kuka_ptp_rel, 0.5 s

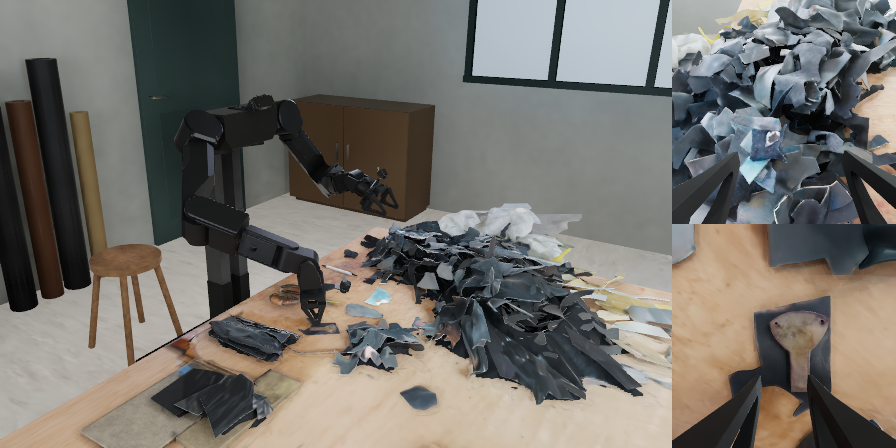R joints -53 39 69 -61 -63 15 65, 519 -304 29, 10 8 -99, 57 -83 -1, 36. L joints 12 -37 -32 119 25 42 -50, 446 241 181, 87 -1 -50, -1 -100 -1, 82. Camera 1361 -1484 835, -52 78 -34, 83 55 0

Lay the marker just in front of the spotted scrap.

R: PTP_REL {A1 5.85, A2 -4.55, A3 -1.04, A4 -25.91, A5 5.06, A6 -38.90, A7 8.46}
R: GRIP(37.0)
L: GRIP(82.8)
